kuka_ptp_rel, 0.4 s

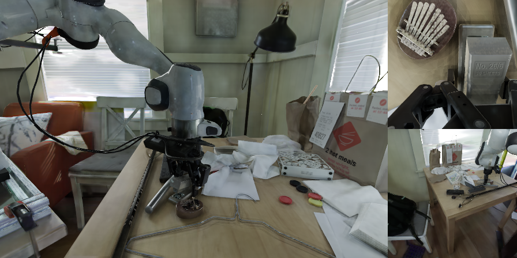R joints 9 64 -56 -117 78 131 -94, 416 358 11, 1 -1 -100, -100 0 -1, 53. Camera 712 -23 327, -56 78 -27, 81 59 1

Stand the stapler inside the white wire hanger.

PTP_REL {A1 -0.02, A2 -0.09, A3 0.05, A4 -0.01, A5 -0.06, A6 0.06, A7 0.02}
GRIP(53.2)
